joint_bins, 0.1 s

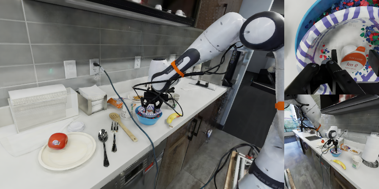R joints 0 20 -6 -120 -5 145 50, 601 -74 66, 6 -9 -99, 80 60 0, 50. Camera 189 635 535, 52 -75 -40, -79 -60 11

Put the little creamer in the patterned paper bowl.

128 119 128 127 128 120 128 145
